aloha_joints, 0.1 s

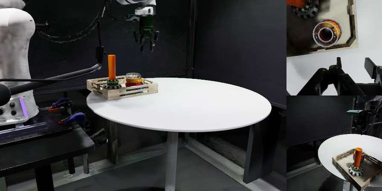R joints 25 25 -17 -97 7 118 103, 645 112 233, 0 0 -100, 99 -10 0, 49. Camera -48 -1037 359, 49 83 -27, 86 -50 0
[0.434, 0.432, -0.298, -1.689, 0.118, 2.052, 1.792, 0.56]

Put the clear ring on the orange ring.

[0.438, 0.435, -0.302, -1.689, 0.118, 2.055, 1.797, 0.55]
